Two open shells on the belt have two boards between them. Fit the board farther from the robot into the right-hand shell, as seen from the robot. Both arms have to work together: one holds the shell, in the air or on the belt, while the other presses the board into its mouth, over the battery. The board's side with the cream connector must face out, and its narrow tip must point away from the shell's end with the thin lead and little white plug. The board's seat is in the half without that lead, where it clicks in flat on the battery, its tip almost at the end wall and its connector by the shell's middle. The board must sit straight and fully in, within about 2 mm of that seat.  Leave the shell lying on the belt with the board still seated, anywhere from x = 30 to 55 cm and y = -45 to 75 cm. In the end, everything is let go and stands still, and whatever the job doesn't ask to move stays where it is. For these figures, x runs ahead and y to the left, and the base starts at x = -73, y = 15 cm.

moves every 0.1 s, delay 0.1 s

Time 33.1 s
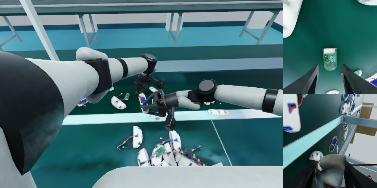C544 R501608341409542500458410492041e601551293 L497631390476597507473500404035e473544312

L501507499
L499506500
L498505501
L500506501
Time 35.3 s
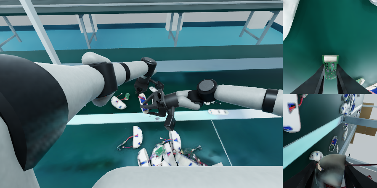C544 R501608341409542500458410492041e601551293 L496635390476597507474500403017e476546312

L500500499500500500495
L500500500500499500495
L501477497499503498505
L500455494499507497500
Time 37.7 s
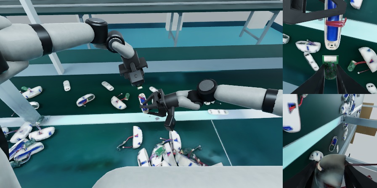C544 R501608341409542500458410492041e601551293 L498594359524597495405523480016e436523297

L500502490
L501503491
L500503493
L499502495
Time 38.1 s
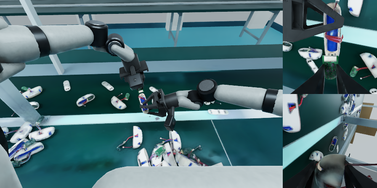C544 R501608341409542500458410492041e601551293 L499595356525597494405524482016e435523296

L499502496
L500502496
L500502496
L499502496
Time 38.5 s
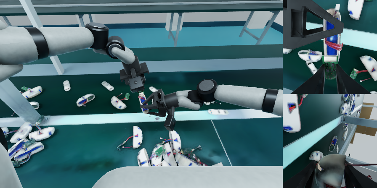C544 R501608341409542500458410492041e601551293 L500596353525597493405524482016e434522295

L498501498
L498500500
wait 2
L500504499
L502507497499500501500
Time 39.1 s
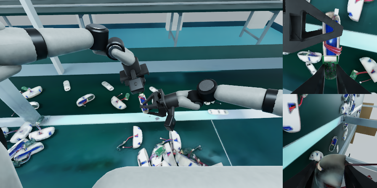C544 R501608341409542500458410492041e601551293 L499597353525597494405524482016e434523294

L503508496
L503507497499500502500
L504507497
L505504497
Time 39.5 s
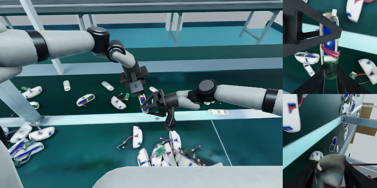C544 R501608341409542500458410492041e601551293 L500599352524597494404522480016e434523295

L503504498
L503505499
L503506500
L503505500
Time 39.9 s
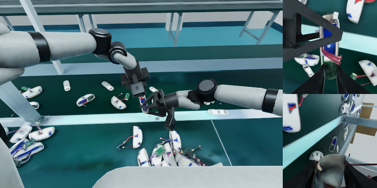C544 R501608341409542500458410492041e601551293 L500600352523597493404521481016e434524295

L503503500
L502501500
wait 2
L501502501499501500500
L502504501
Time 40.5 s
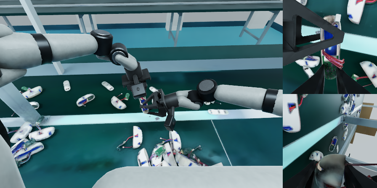C544 R501608341409542500458410492041e601551293 L501601352523597493404521481016e435524296

L502505499498501500500
L502504500
hold
hold
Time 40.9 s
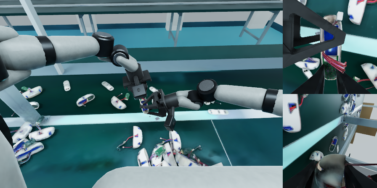C544 R501609341409542500458410492041e601551293 L501603352523597491404521482016e436526296

hold
hold
L500500500500501501514
L500500500500501501509
L500499500500500500506
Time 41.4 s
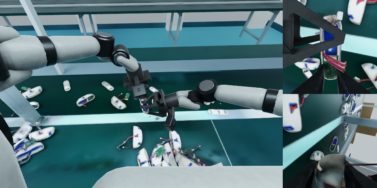C544 R501609341409543500458410492041e601551293 L501603352523597491404521482025e436526297

hold
hold
hold
L499495500503499501500
L498491501506499501500
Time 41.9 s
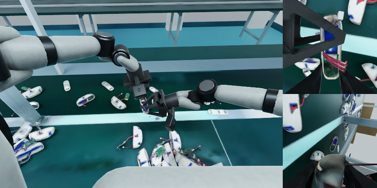C544 R501609341409543500458410492041e601551293 L501603352522597492404520482025e435525296

L497492502512498502495
L496493504516495503495
L496496501509497502491
L497497502503499500491
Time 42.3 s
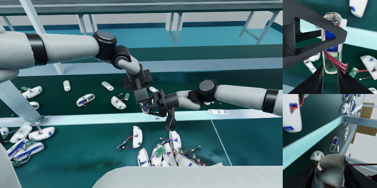C544 R501609341409542500458410492041e601551293 L501601352519598506404520482018e432522293

L497501503501499500492
L498503502501499500495
L499503501501500500495
L499502502
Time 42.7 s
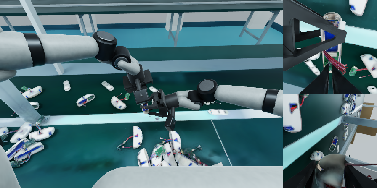C544 R501609341409542500458410492041e601551293 L501601352519598509404520483000e432521292

L500501501
hold
hold
L500503501
L500506501500499499500
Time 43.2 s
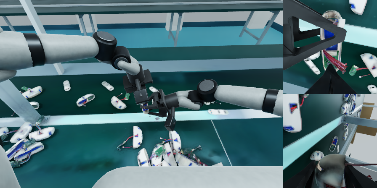C544 R501609341409542500458410492041e601551293 L501601353519598509404520483000e432522292

L500508500
L501508500
L501508501
L502508501500499499500
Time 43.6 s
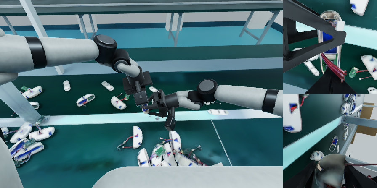C544 R501609341409542500458410492041e601551293 L501604353520598509404521482000e432523292

L502509500
L501509499
L500507500
L499506500
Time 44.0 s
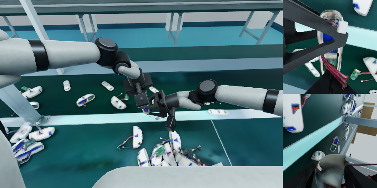C544 R502609341410543500457410492041e601551293 L502605353521597509404522482000e432524293

R498499500 L498503500
R498499500 L498501500
R498499500 L498499500
R498499500 L497498500
L498496499
L498495499
L497493499
L497491499
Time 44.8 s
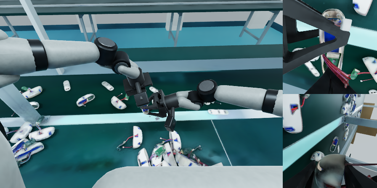C544 R501609340409542500458410492041e601551293 L501604353521597509405523481000e432523292

R502501501 L495487508
R502501501 L493484518
R502501501 L493488516
R502502500 L500496504
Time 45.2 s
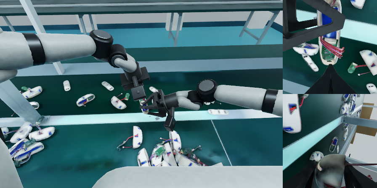C544 R501609341409542500458410492041e601551293 L498599358521597510405522480000e432522292

R502501500 L503500497
L503500497
L503500497
L503500497
L502500498
hold
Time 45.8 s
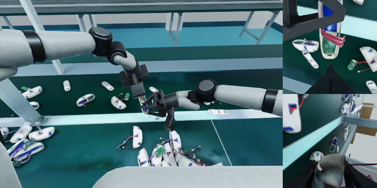C544 R501609341409542500458410492041e601551293 L498599358521597509405522480000e433522293

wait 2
L503503495495501497500
L505505490491502493500
L502505495494501495500
L500505497495500496500
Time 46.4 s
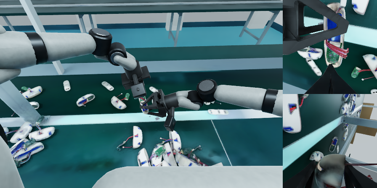C544 R501609341409542500458410492041e601551293 L500601354526597501405526481000e433524294

L503503496495501495500
L503504497495501495500
L502504497496501496500
L501504500
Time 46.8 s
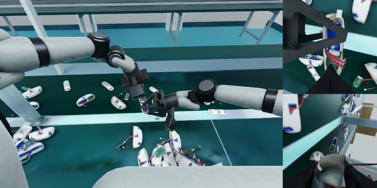C544 R501609341409542500458410492041e601551293 L501602352531595494406529482000e433526295

L500504502
L500503503
L500503504
L500504505
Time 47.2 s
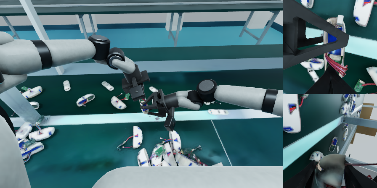C544 R501609340409542500458410492041e601551293 L502603351532594492406530482000e434527295

L499503504
L499502503
L498501504
L498501503
L498501503
L498500503
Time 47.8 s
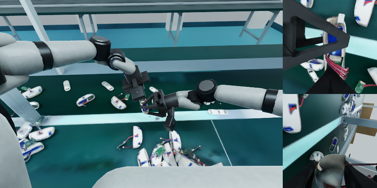C544 R501609341409542500458410492041e601551293 L502604351532594492406531482000e434528295

L498500503
L498500503
hold
hold
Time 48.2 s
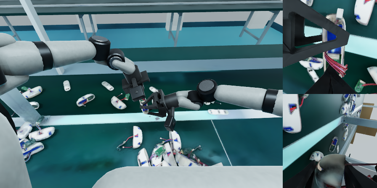C544 R501609341409542500458410492041e601551293 L502604352532594493407531482000e434527295

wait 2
L499494500
L497488500
L497489502503499503500
L494492506507498506500
L496495505507498507500
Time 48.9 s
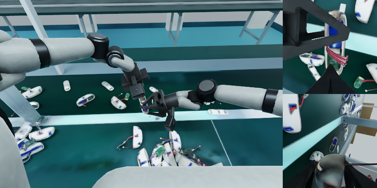C544 R501609341409542500458410492041e601551293 L501601354530595498406529481000e433526295

L497498501503499504500
L497497502503500503500
L496497503504499505500
L497497503505499505500
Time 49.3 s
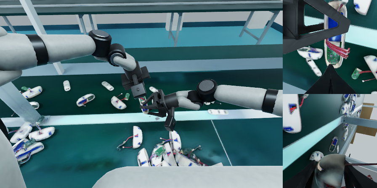C544 R501609341409542500458410492041e601551293 L500600356525597504405525480000e433523294

L496497502505499505500
L496498501503499504500
L498498500
hold
